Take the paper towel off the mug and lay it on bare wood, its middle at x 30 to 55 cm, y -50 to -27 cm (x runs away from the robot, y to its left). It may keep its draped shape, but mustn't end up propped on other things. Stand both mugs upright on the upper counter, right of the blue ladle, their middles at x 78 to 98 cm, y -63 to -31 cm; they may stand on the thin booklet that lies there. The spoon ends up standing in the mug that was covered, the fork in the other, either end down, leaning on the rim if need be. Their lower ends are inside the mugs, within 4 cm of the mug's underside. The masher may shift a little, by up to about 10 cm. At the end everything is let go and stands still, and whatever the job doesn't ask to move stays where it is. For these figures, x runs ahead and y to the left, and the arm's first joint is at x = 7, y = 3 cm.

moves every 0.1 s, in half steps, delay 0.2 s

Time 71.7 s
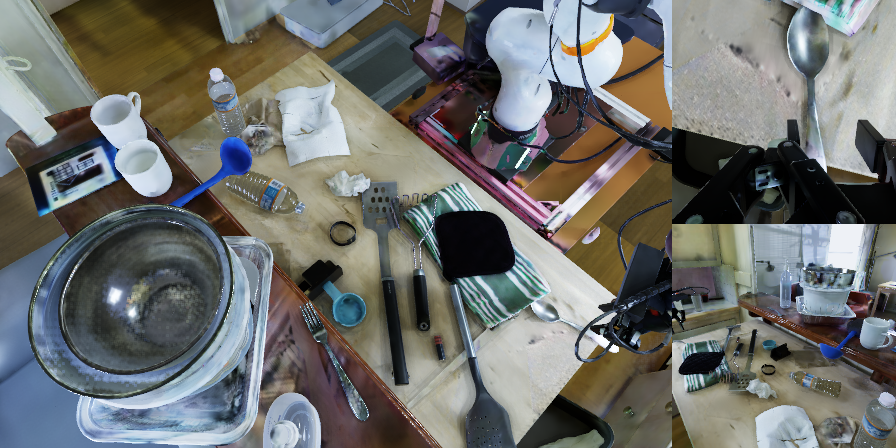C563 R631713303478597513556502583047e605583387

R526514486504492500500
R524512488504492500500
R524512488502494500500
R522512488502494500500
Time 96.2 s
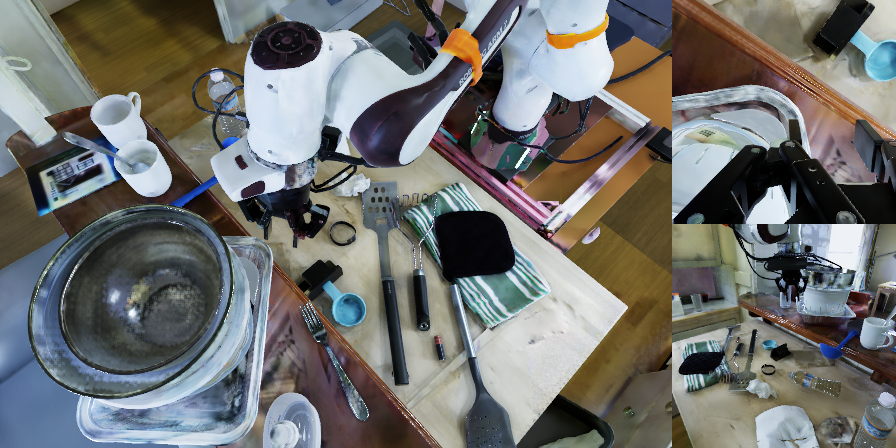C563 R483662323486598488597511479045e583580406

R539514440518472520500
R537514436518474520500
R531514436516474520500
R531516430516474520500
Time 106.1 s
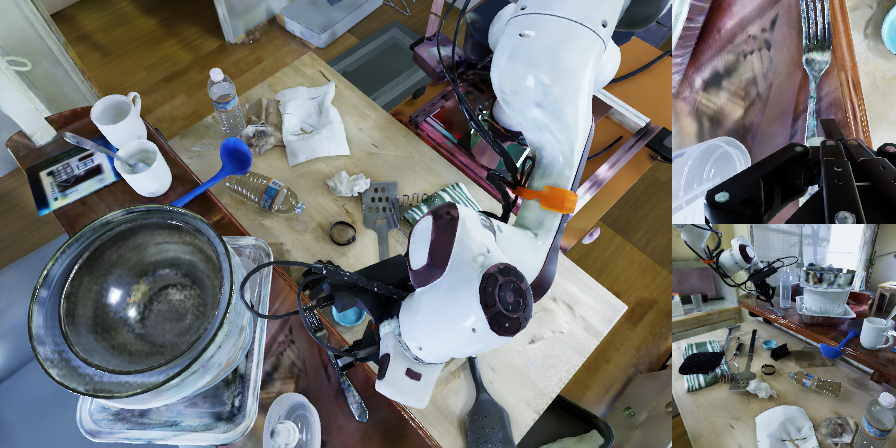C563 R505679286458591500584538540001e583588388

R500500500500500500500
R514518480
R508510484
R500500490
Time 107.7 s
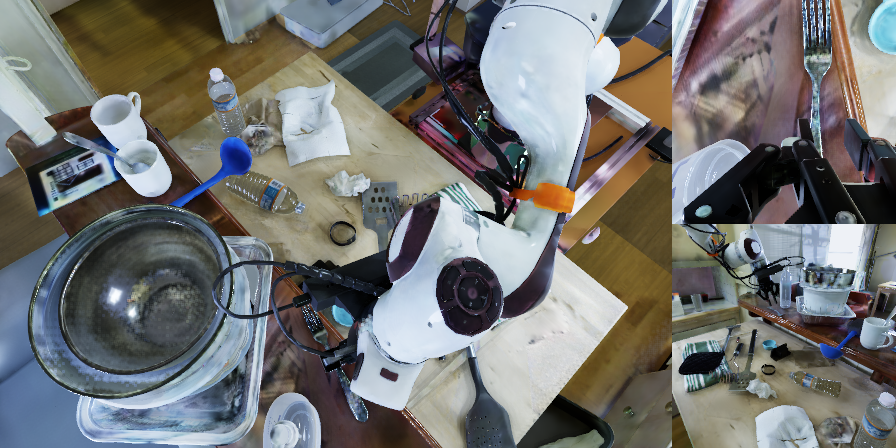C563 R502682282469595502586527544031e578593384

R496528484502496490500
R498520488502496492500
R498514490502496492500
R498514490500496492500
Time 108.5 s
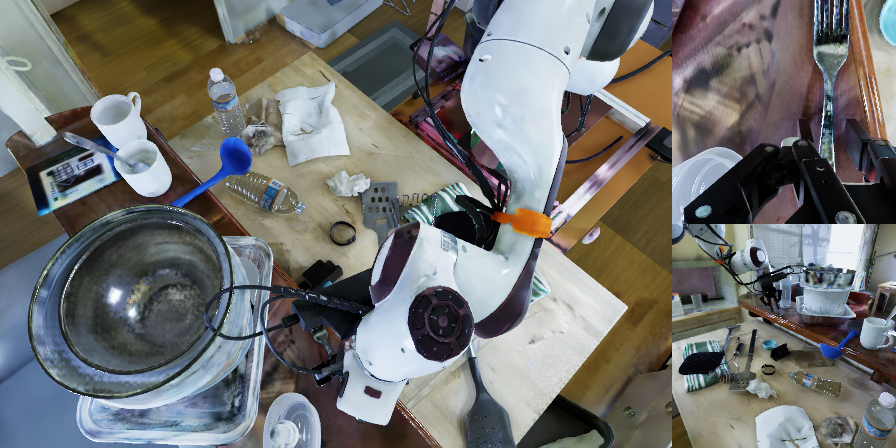C563 R500689281471596504586524544031e575597381

R498506488498494494491
R498508488498496494500
R498506488498496494493
R498506488498496494500
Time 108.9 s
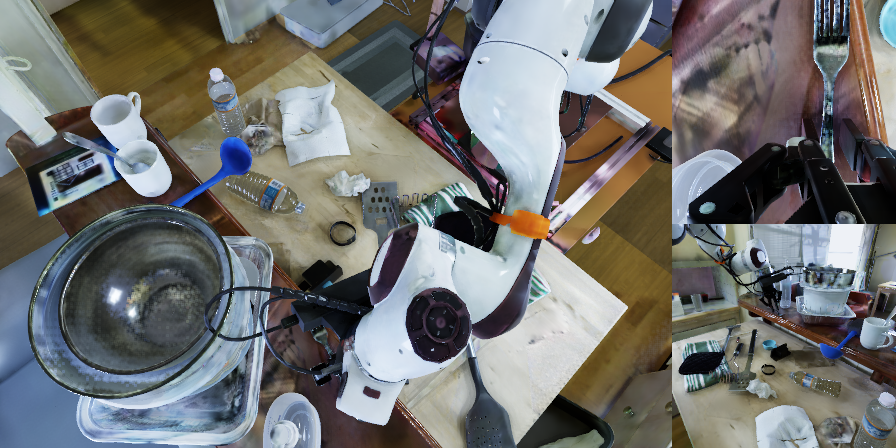C563 R500689281471596504586524544021e575597380

R498506486498496494500
R498506486498496494500
R500506488498496494500
R500506490
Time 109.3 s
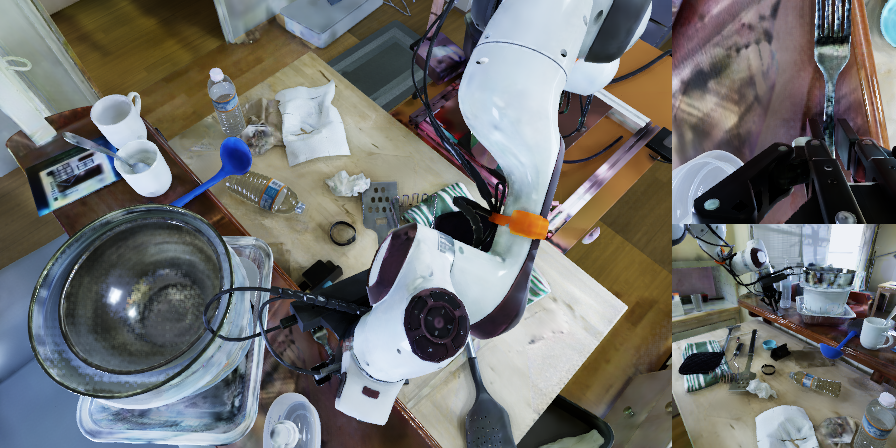C563 R500689280472596503586524545017e575597380

R502506492
R502506494
R504504498
R504504500
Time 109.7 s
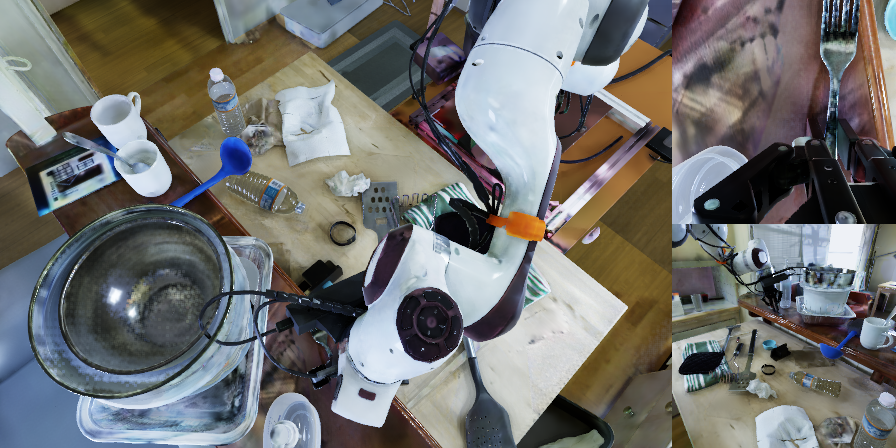C563 R499689279473596502586523546017e574598380

R504504502502500500483
R504504502502500500483
R504504502502500500485
R502504504502500500490
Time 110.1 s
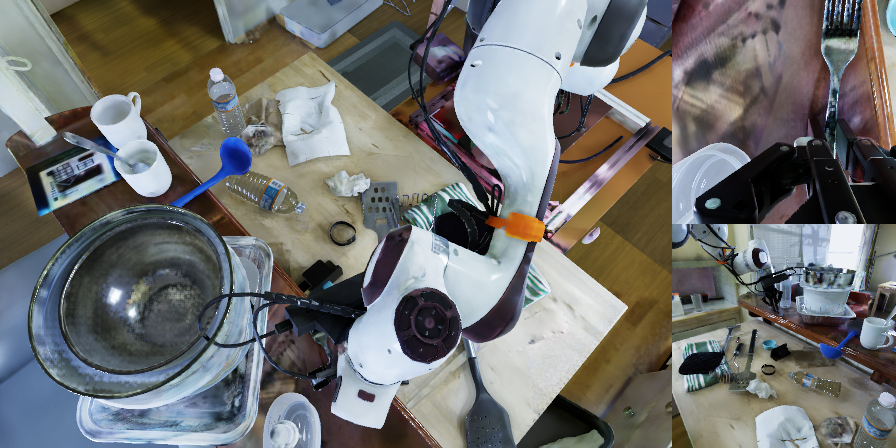C563 R500689279474596502586523546010e574598380

R502504504502500500490
R502504504502500500490
R502504504
R502504504
R502504504
R502504504
R502504504
R502504504
R502504504
R502504504
R502504504
R502504504
R502504504
R502504504
R514486510
R524470518
R538440534
R551408553502502500490
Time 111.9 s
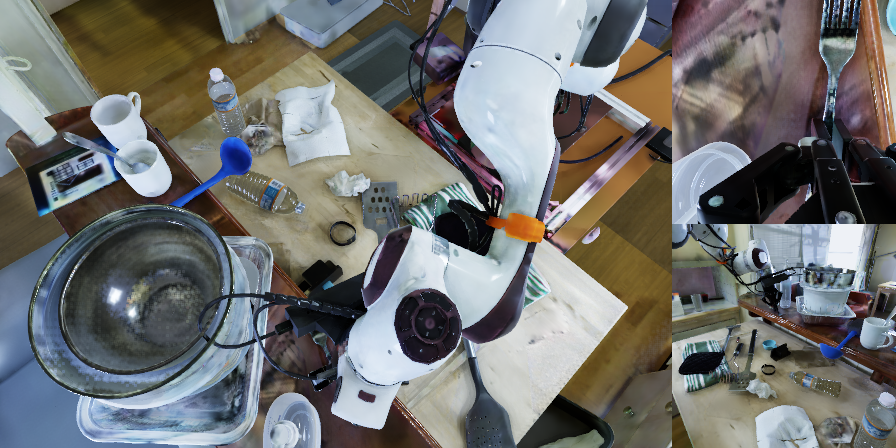C563 R500689279474597502586522546010e575597381

R533392584494518496490
R515386610488532494490
R493398624484540492490
R482416628482544492490
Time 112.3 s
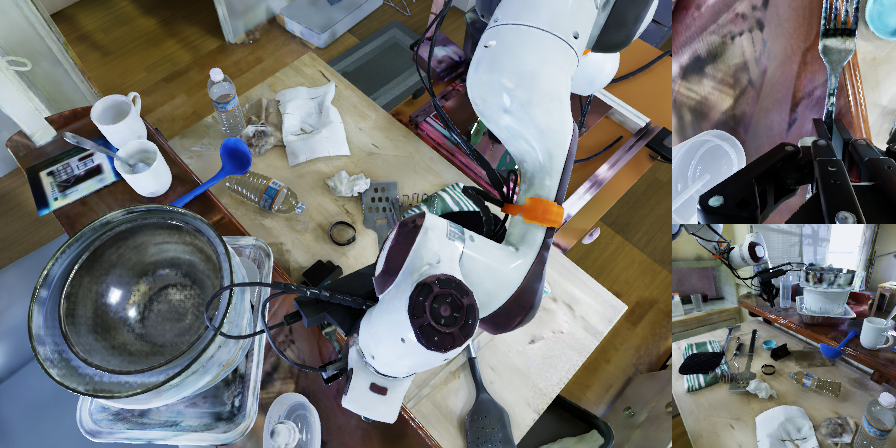C563 R504680283477597500589521542010e577593385

R485436612486540492490
R487444604486540492490
R489446598484542494490
R491450588486538494490
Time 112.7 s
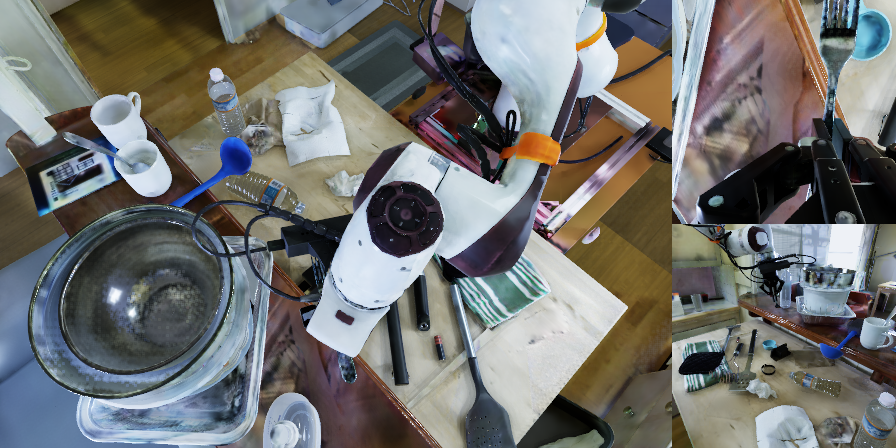C563 R499669298484599496596517521010e581585395

R487444592484540494490
R485442594482542494490
R487446588484540496490
R483444592484540494490
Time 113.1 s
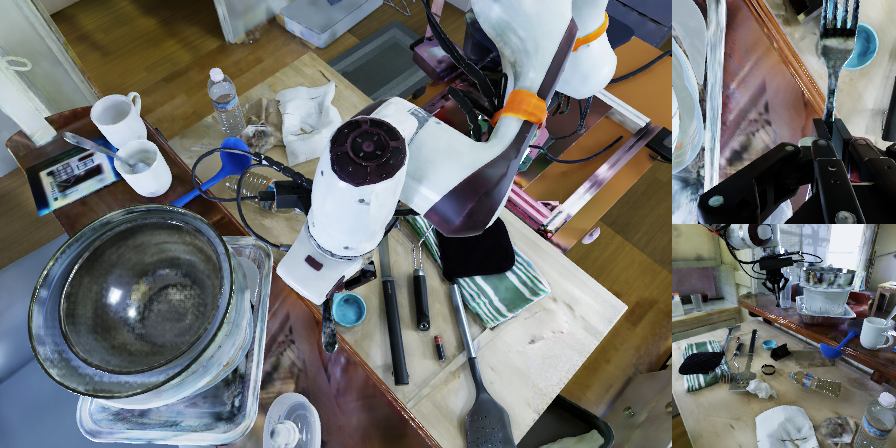C563 R495664308488599491599512504010e583582401

R483444594484542494490
R485450586486538494490
R481450592484540494490
R479452594484542492490
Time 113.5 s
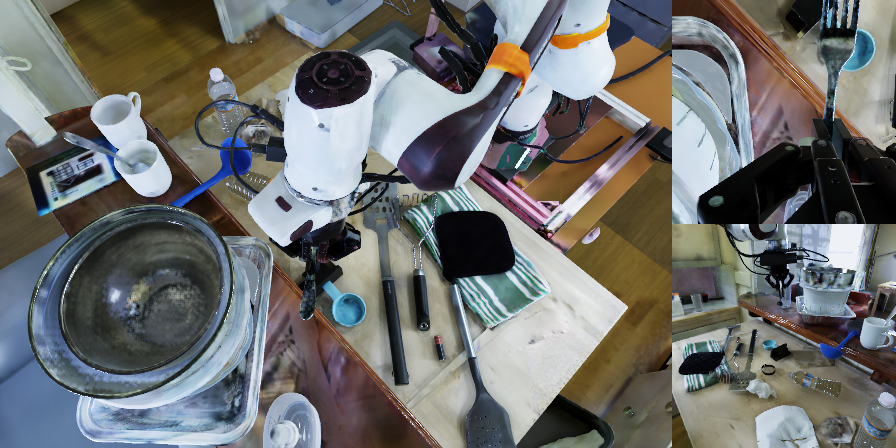C563 R490658317490598485599508488010e586579406

R483456586486540492490
R477456588486538494490
R473456588486538498490
R471458588488536500490
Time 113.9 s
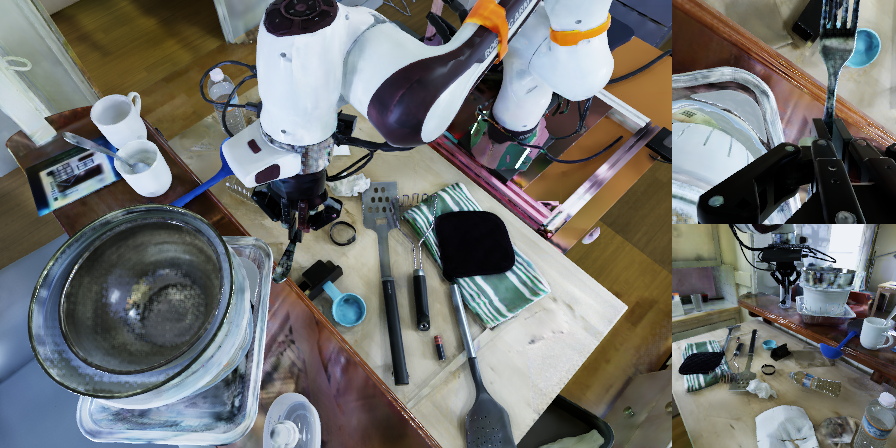C563 R484653327491597479596503472010e587578410

R465458590488534504490
R457460589488532510490
R451462589486532514490
R465470570488526512490
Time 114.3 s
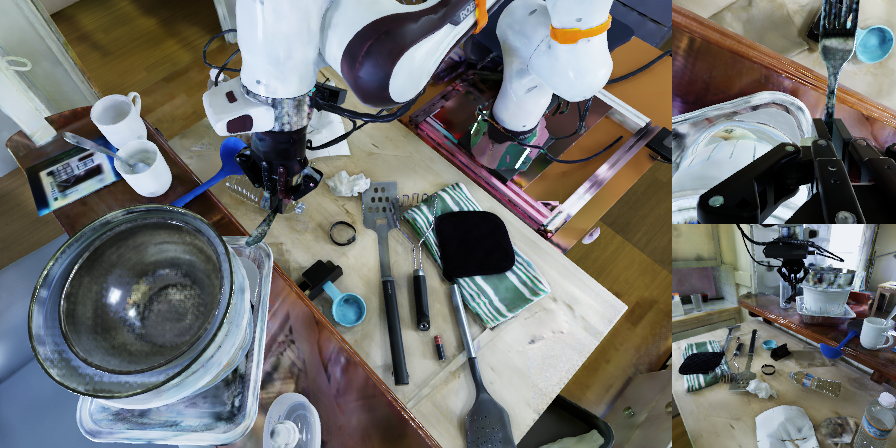C563 R476648338487596475591502458010e589577414

R463472570488526512490
R459472569488526514490
R449472575488528516490
R461476566490524514490
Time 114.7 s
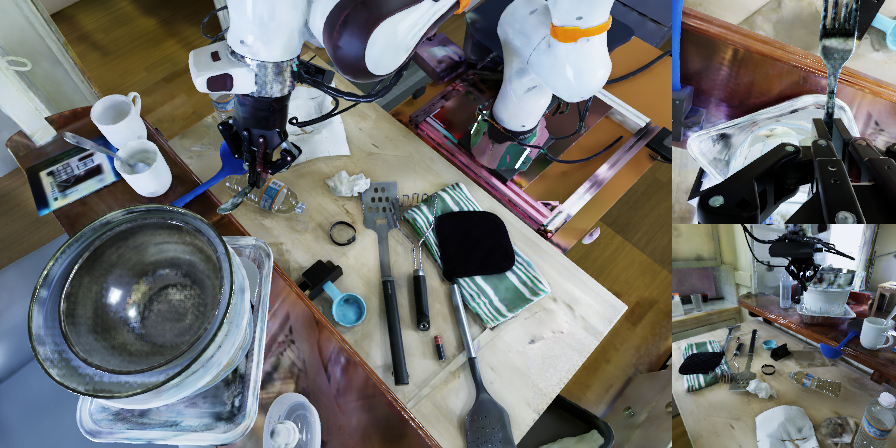C563 R468646346480594472587504450010e589576416

R459476569488526514490
R453474569488526514490
R445472575486528516490
R459474565488524512490
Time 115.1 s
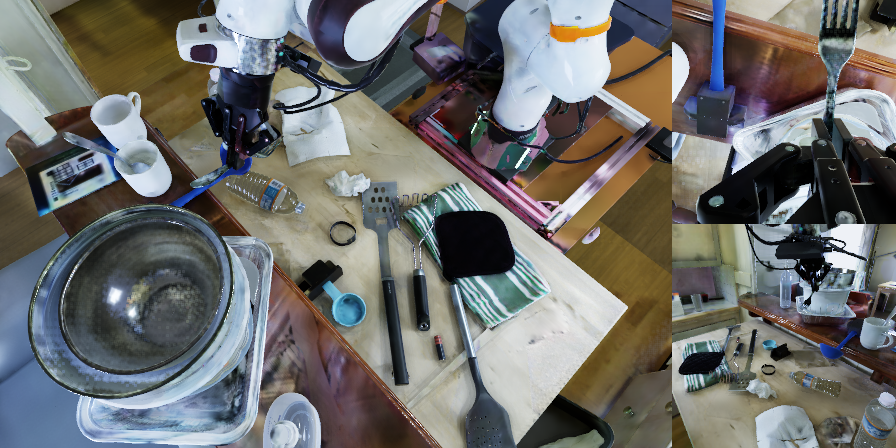C563 R459644353471591470581507442010e589576417

R455476565488526512490
R449476565488526514490
R439476569488528516490
R449480561490524512490
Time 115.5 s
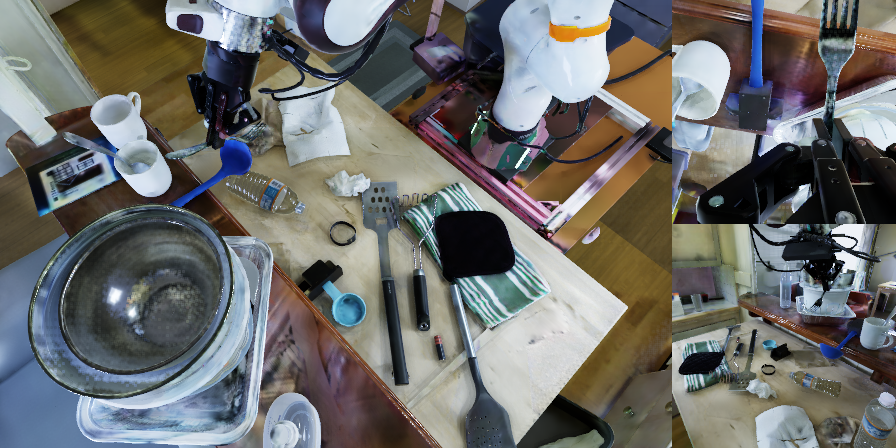C563 R450641363462587469574509433010e588576418

R447480563488524512490
R441476563488526514490
R431472569486528516490
R441474559488524514490
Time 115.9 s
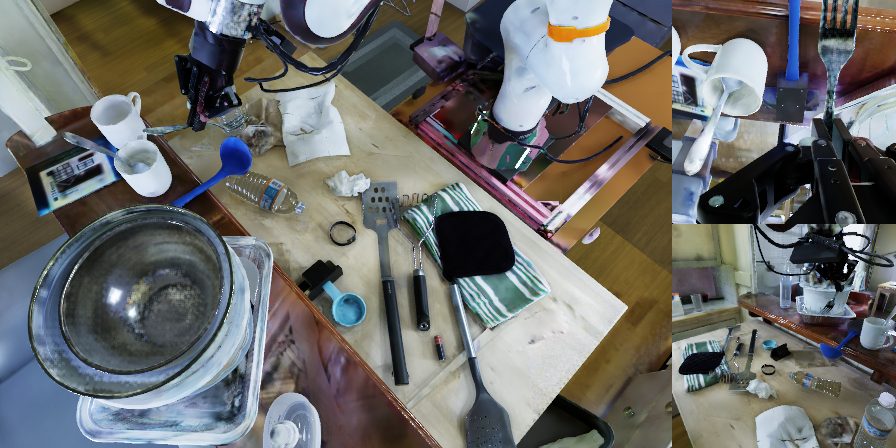C563 R443640369455584469568510427010e586577419

R437472559488524514490
R431470561488524514490
R423466567486526516490
R435470559488522512490
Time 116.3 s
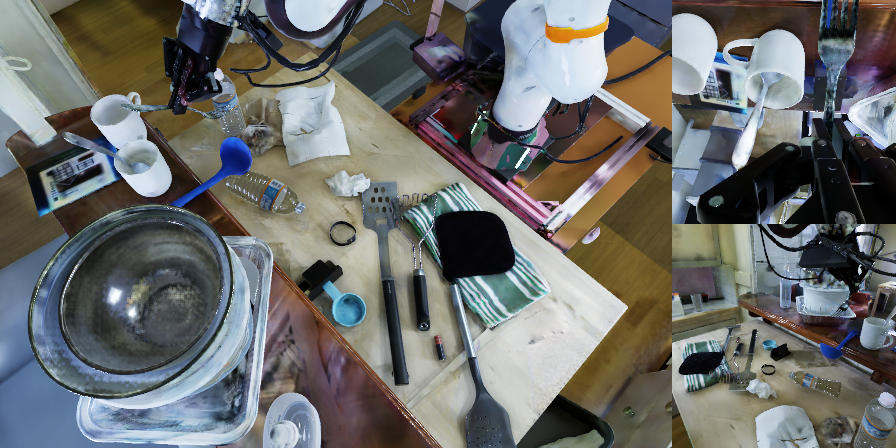C563 R433638378446579470559510420010e583578419

R429472557490524514490
R423470555488524516490
R413470555488526518490
R427472549488522514490
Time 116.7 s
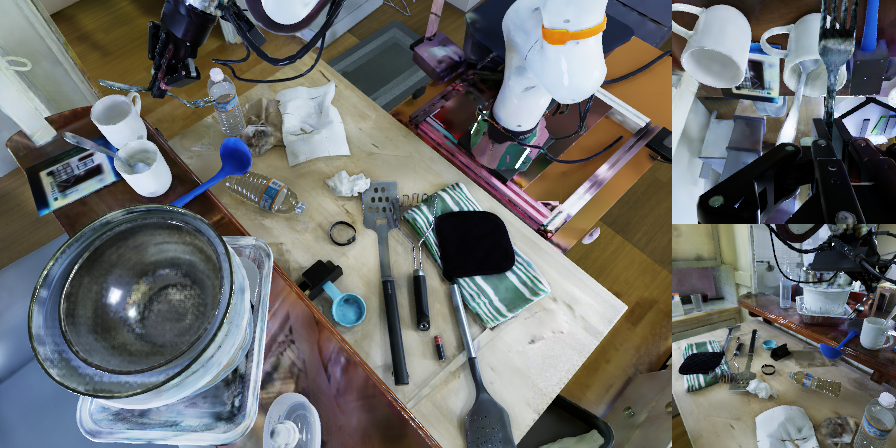C563 R423637385439574472551509415010e578580418

R421474545488524514490
R413472543488526514490
R401470543486528516490
R416472537488524514490
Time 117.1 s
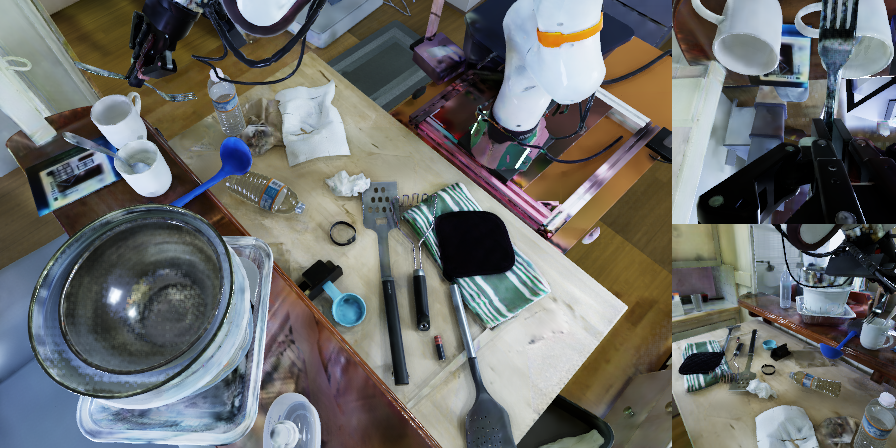C563 R414636390434570474544508410010e572583417

R410476535488524516490
R404474531488524518490
R394474531486526520490
R410474527488522516490
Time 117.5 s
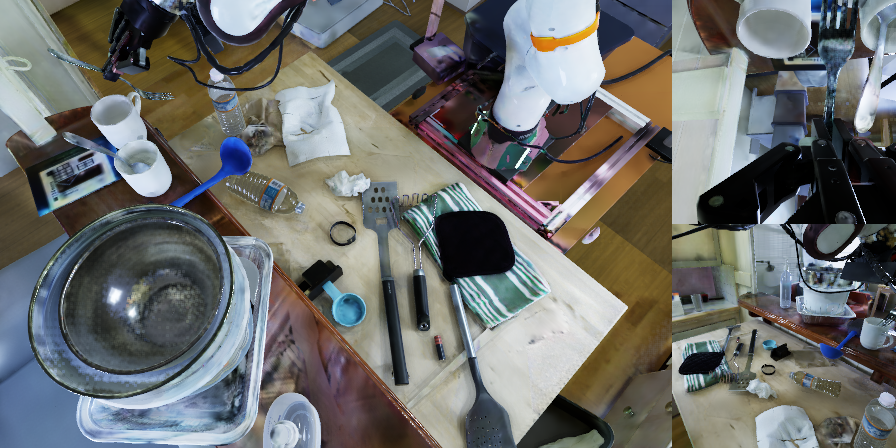C563 R403636393428566477535506406010e564588416

R408474523488524516490
R410472521490524516490
R412468519490522518490
R420468517492520518490
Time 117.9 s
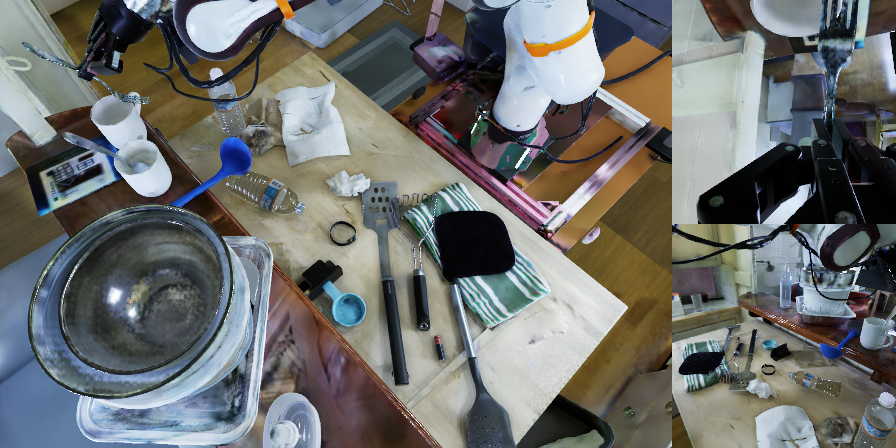C563 R390638395423561481525502403010e555596414

R436466513494516516490
R446466513496516514490
R454462513496514512490
R460460512496512512490
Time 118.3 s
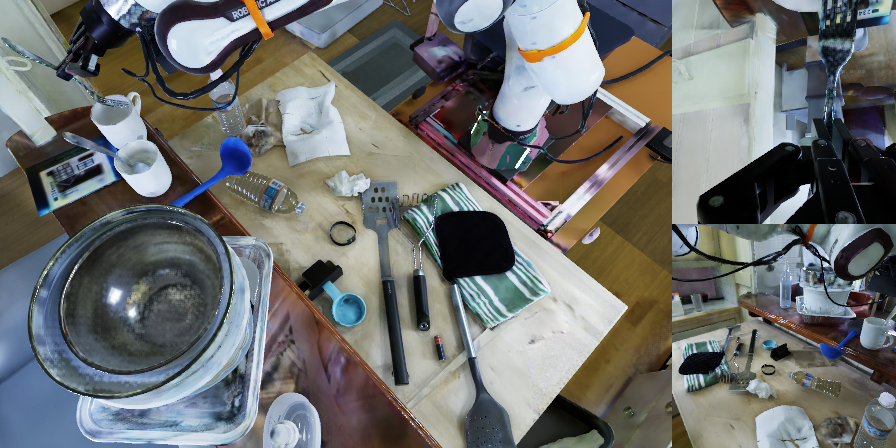C563 R382639396419557484519500402010e548603412

R464462512498512512490
R466464514498512510490
R468464514498512510490
R470464514498512510490
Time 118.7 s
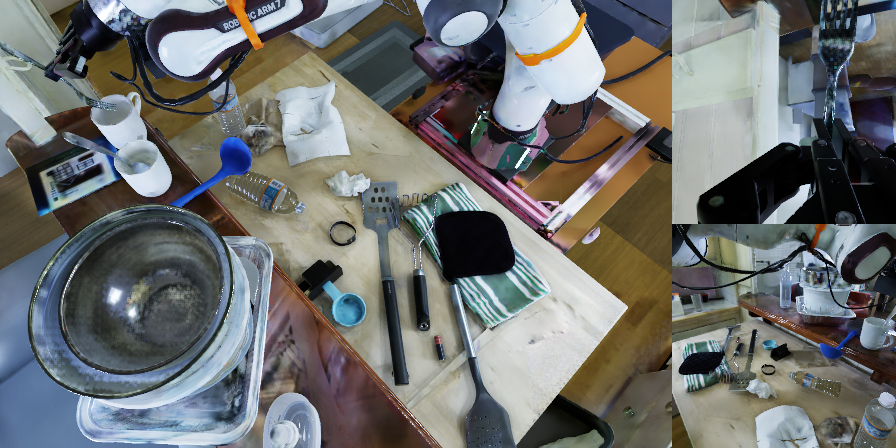C563 R378638396418555485517499401010e545607411

R474464514500510510490
R482464514500508508490
R488464514500506508490
R492464514500506506490
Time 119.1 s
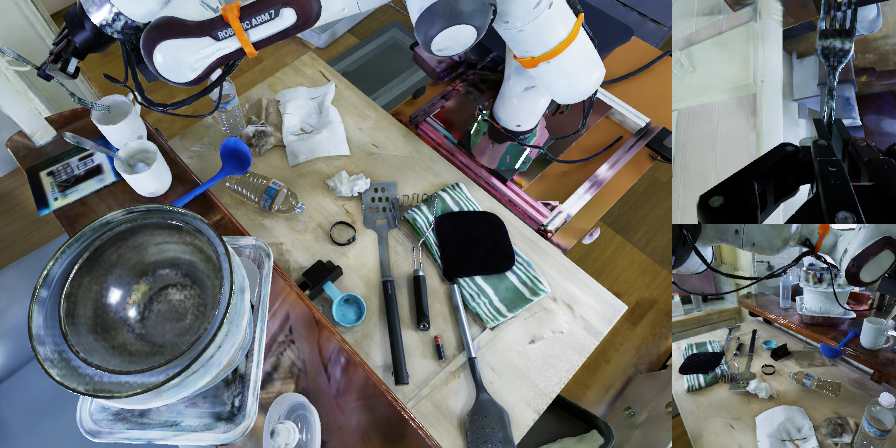C563 R375639396417554486515498401010e543611411

R494464516500506506490
R494464516500506506490
R496470514502506506490
R498480510
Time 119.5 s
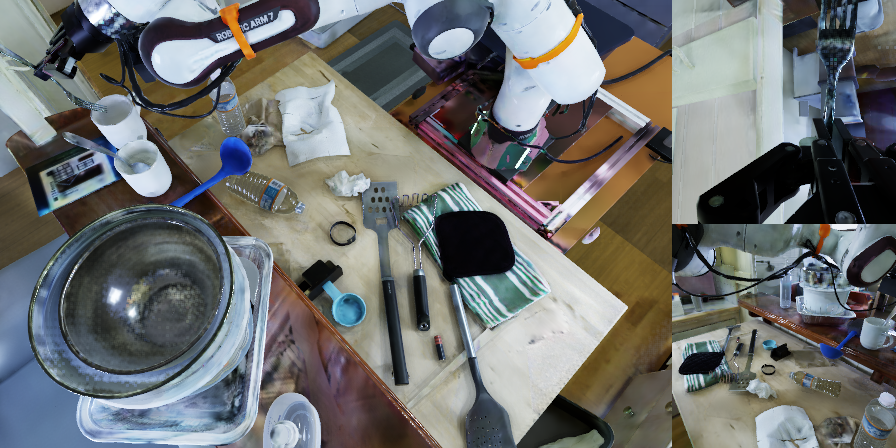C563 R374636397416552487514498401010e543611411

R500490504
R500498500
hold
hold
